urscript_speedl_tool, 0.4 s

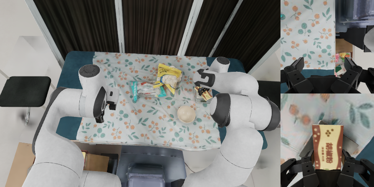R 457 1076 623, 0 100 -2, 86 1 51, 53. L -169 819 353, -2 100 -4, -9 -4 -100, 85. Camera 1113, 1 87 49, 100 -1 0

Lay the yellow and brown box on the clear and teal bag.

speedl(in_tool([0.000, 0.000, -0.001, 0.00, 0.00, 0.00]), a=5) # right
rq_move(0) # right
speedl(in_tool([0.000, 0.000, 0.000, 0.00, 0.00, 0.00]), a=5) # left
rq_move(0) # left
